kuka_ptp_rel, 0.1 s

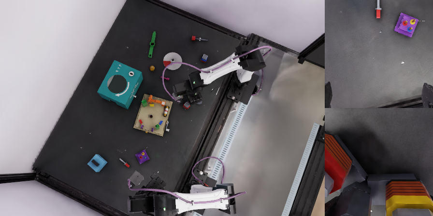R joints 41 97 57 -50 0 -6, 211 -125 30, 0 0 -100, 73 -68 0, 68. L joints 29 69 79 -84 15 42, 217 373 241, 36 -10 -93, -26 -97 0, 80. Camera 192 275 1369, 9 -20 -98, -90 -43 0

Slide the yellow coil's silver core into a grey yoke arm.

R: PTP_REL {A1 0.11, A2 -0.53, A3 0.70, A4 -1.22, A5 0.01, A6 0.11}
R: GRIP(79.9)
L: GRIP(80.3)
